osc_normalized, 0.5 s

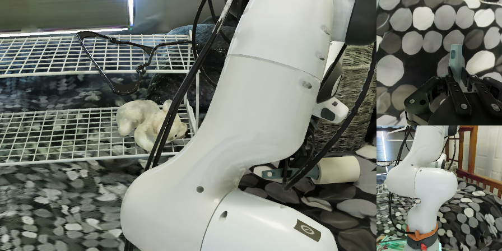R 591 162 383, -12 15 -98, 71 70 2, 23. Camera -400 -218 1081, 73 48 -49, 55 -83 0

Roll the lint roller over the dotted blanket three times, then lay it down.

[-0.429, -0.425, 0.016, 0.063, 0.070, 0.008, 1.00]
